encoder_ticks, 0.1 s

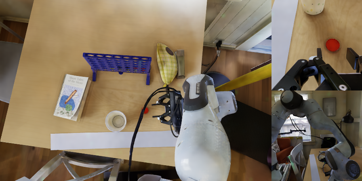R joints -1 36 -24 -120 62 109 21, 474 -47 46, -1 74 -67, 100 0 0, 49. Camera 420 41 968, 16 -1 -99, -6 -100 0
2037,2462,1778,678,2756,3286,2283,49

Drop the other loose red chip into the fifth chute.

2039,2459,1778,674,2755,3289,2283,48
